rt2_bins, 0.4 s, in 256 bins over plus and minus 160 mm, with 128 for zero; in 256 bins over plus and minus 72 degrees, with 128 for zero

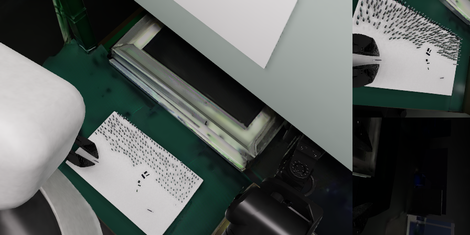R 596 -226 277, 96 15 -25, 17 -99 3, 92. L 155 125 25, 17 -58 -80, -96 -29 0, 14. Camera 135 -197 975, 26 23 -94, 67 -74 0

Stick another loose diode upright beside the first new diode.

0 128 128 128 128 128 128 0 128 128 128 128 128 128 255
